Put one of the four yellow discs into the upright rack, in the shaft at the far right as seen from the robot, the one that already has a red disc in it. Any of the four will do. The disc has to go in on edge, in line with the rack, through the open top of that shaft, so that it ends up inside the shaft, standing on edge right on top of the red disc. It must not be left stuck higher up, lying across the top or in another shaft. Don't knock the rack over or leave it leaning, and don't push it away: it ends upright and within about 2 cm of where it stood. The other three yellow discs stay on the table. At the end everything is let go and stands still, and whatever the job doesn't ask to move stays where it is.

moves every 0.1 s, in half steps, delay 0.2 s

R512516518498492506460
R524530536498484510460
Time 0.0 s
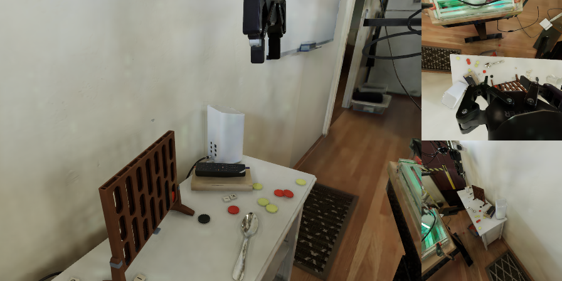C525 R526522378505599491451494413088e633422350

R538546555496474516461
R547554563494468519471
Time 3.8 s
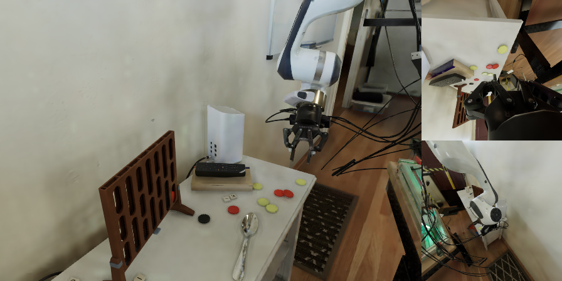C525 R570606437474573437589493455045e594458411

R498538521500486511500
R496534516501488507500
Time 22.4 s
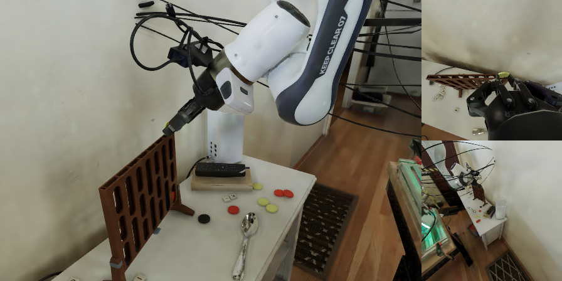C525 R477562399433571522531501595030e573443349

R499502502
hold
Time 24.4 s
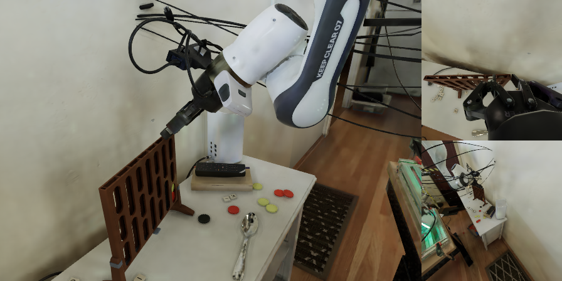C525 R476563399433571522532500595049e572444349

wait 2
R515488495501500498539
R530476491501500498539
R561460480501500498536
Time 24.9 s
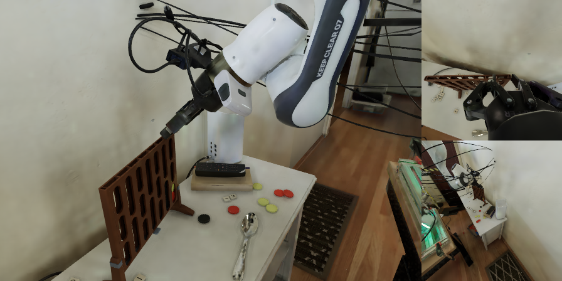C525 R476563399433571522532500595052e572443349

R589448468501498498526
R588456465502498496517
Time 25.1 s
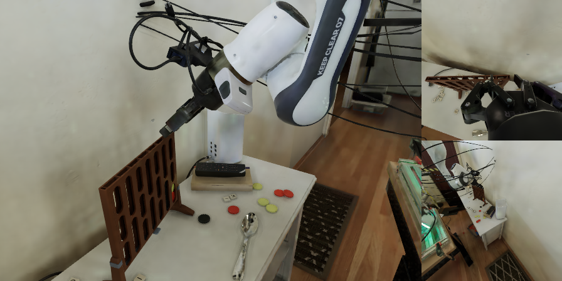C525 R477561399432570523532501595066e573442348

R577468465500498496507e570452484
R559480473e550468484
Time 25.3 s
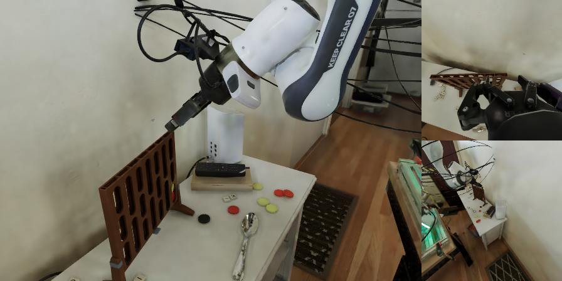C525 R483556398432570524533500594088e579438347

R545490480
R533494483
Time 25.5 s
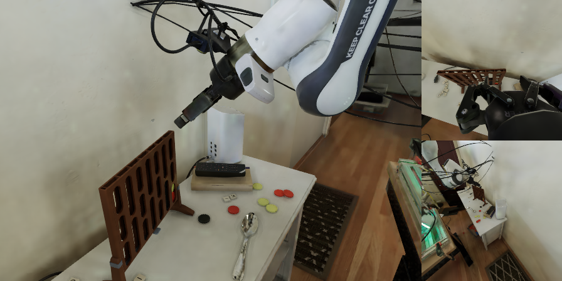C525 R487554396432570524533500594088e583435346

R528496486
R525492487
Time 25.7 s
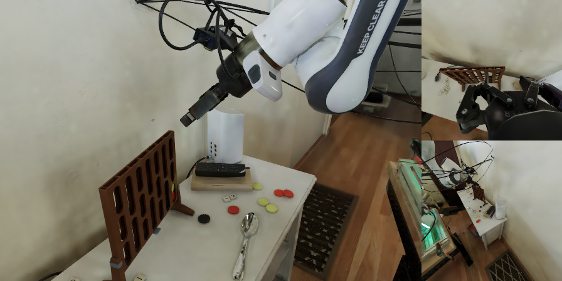C525 R490554395433570524533500594088e585434345

R522492488e518492488
R517492490e514494488
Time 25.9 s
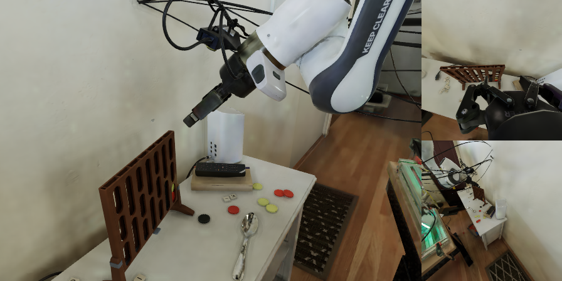C525 R491554395433570524534500594088e586434344

R511496489
R506498490
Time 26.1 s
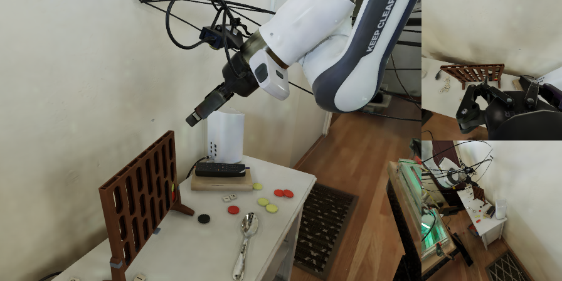C525 R492553395433570524534500594088e587433344

R503500493
R503500493
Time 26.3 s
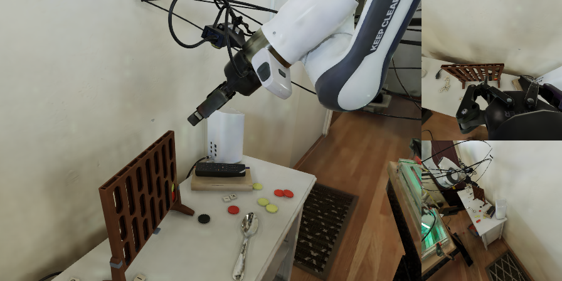C525 R493553394433571524533500594088e587433343

R502500494
R502500496
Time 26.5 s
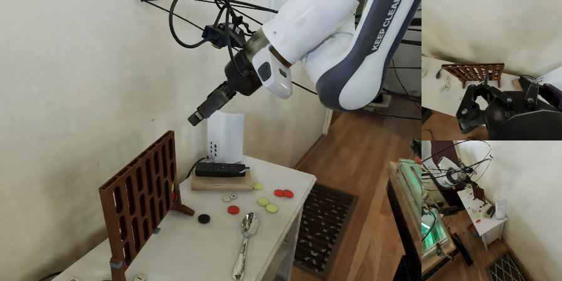C525 R493553394433571523533500595088e587433343

hold
hold
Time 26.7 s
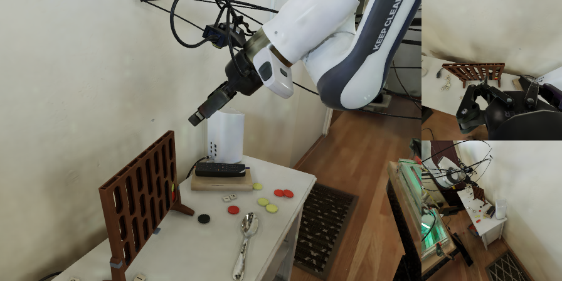C525 R493553394433571523532500595088e588433343

hold
hold
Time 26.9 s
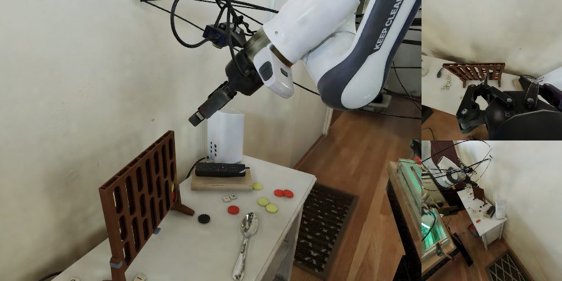C525 R493553393433571523532500595088e588433343

hold
hold
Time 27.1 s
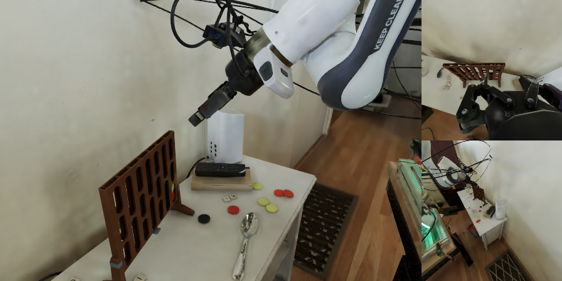C525 R493553393433571523532500595088e588433343

hold
hold
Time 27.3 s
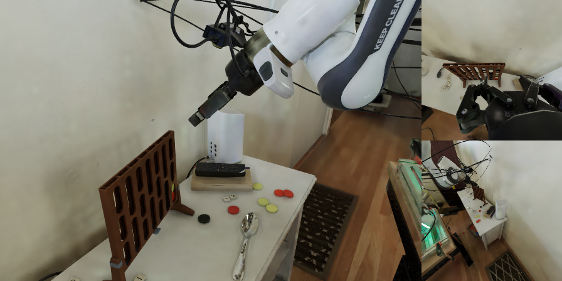C525 R493553393433571523532500595088e588433343

hold
hold
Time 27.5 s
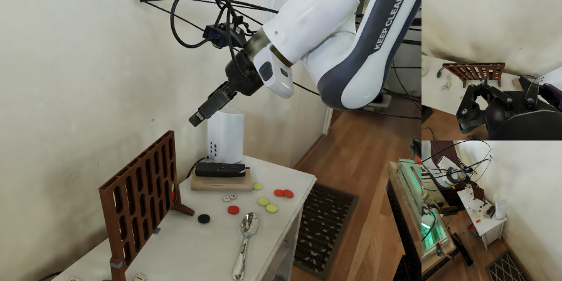C525 R493553393433571523532500595088e588433343

hold
hold
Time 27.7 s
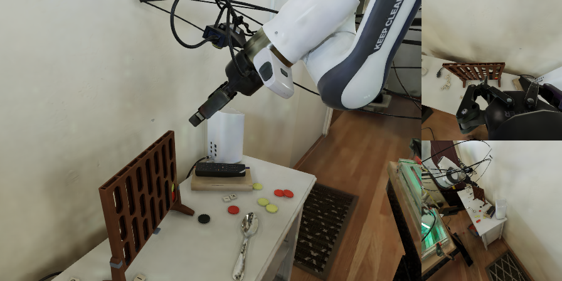C525 R493553393434571523532500595088e588433343

hold
hold
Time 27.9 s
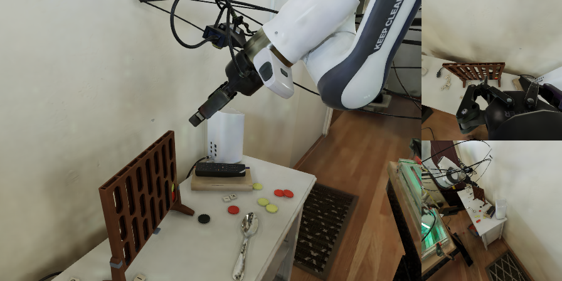C525 R493553393434571523532500595088e588433343

done
